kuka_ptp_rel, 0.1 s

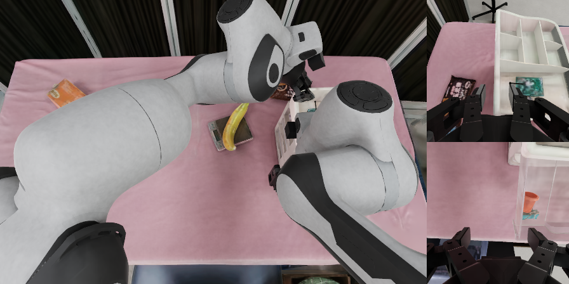R joints 40 -21 -38 -148 -12 122 -34, 376 -227 208, -16 2 -99, 3 -100 -3, 78. L joints -15 38 -25 -84 -23 140 25, 617 -270 252, 3 -61 -79, -100 -5 0, 34. Camera 234 -35 849, 37 0 -93, 0 -100 0

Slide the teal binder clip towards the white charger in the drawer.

R: PTP_REL {A1 0.00, A2 0.00, A3 -0.06, A4 0.00, A5 0.00, A6 0.00, A7 0.00}
R: GRIP(78.0)
L: PTP_REL {A1 0.03, A2 0.04, A3 -0.05, A4 0.01, A5 0.06, A6 0.02, A7 -0.05}
L: GRIP(34.2)
